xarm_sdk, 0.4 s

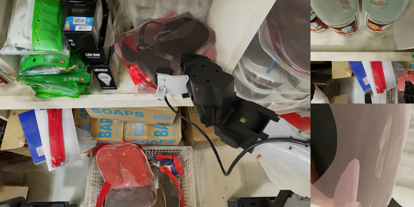R 378 -94 615, 93 17 -31, 31 4 95, 35. L 277 416 639, 47 -1 -88, -1 -100 1, 94. Camera 58 -2 1060, 40 -2 -92, -2 -100 1
right.set_servo_cartesian([377.5, -94.1, 615.2, 108.2, -0.8, 100.3])
right.set_gripper_position(318)
left.set_servo_cartesian([276.9, 416.4, 639.3, 179.6, -28.1, -0.4])
left.set_gripper_position(850)

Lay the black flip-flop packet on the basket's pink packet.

right.set_servo_cartesian([304.1, -110.8, 622.7, 112.3, -1.7, 102.1])
right.set_gripper_position(412)
left.set_servo_cartesian([276.8, 416.5, 639.4, 179.6, -28.1, -0.4])
